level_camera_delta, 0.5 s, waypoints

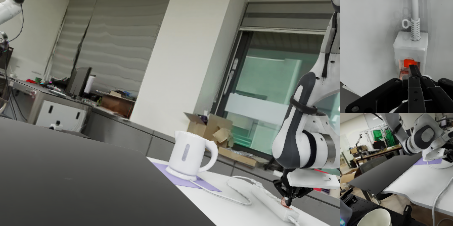R 489 145 816, 28 86 42, -96 26 10, 0. Camera 208, -1 -3 100, 95 -31 0

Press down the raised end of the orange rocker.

R504515507498500502500
